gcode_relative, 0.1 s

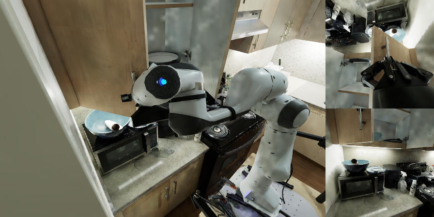R 480 441 726, 78 -28 -56, 34 94 1, 13. Camera 0 730 1061, 60 -55 -58, -67 -74 0

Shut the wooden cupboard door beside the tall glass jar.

G91 G1 X7.6 Y-12.3 Z-0.1 A-0.1 B0.5 C0.8 S0.0
